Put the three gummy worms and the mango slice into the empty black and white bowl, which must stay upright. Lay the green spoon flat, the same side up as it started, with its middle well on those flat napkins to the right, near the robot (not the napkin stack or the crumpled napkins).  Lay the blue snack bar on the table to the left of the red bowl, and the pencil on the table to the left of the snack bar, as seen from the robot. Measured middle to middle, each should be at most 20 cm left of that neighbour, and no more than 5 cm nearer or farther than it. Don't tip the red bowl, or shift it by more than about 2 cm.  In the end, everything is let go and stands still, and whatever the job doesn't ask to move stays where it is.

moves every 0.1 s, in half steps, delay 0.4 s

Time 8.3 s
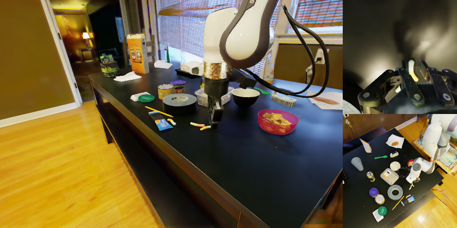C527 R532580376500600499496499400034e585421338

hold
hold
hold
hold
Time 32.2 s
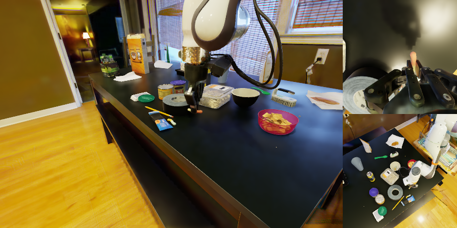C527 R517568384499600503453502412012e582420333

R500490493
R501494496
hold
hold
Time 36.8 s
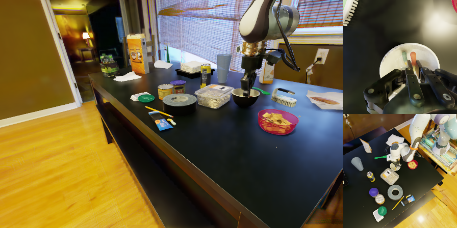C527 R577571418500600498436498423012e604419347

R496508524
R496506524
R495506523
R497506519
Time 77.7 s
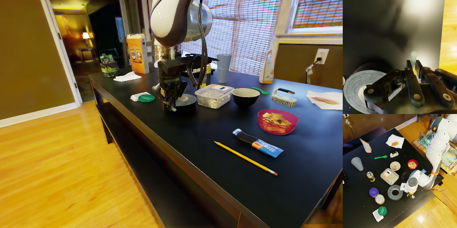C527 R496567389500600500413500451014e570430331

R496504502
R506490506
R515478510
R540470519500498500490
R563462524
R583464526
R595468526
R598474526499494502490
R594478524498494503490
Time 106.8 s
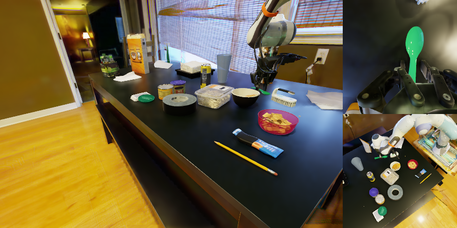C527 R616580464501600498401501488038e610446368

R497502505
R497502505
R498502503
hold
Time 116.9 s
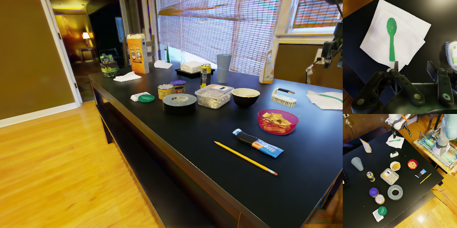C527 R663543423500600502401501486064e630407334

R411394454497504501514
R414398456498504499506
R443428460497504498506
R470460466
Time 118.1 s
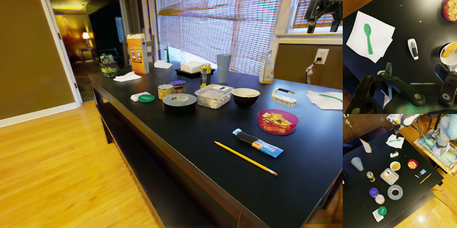C527 R635513416499600501401499487088e629397307

hold
hold
hold
hold
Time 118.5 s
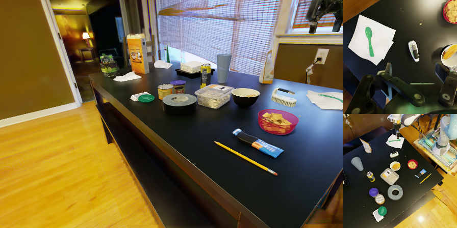C527 R636513414500600499401500488088e629397306

hold
hold
hold
hold
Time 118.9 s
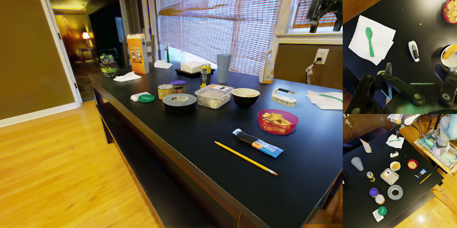C527 R636512414500600500401500489088e629397306

hold
hold
hold
hold
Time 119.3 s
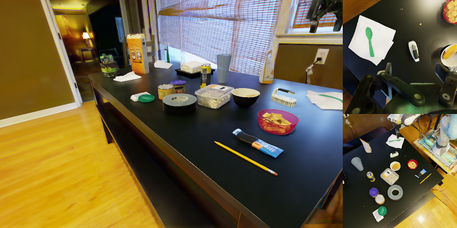C527 R636512414500600500401500489088e629397306

hold
hold
hold
hold
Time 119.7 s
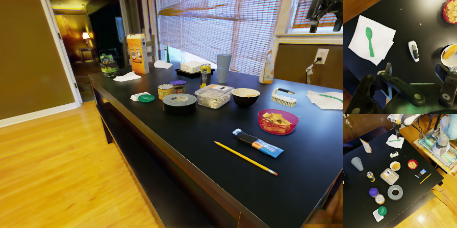C527 R636512414500600500401500489088e629397306

done
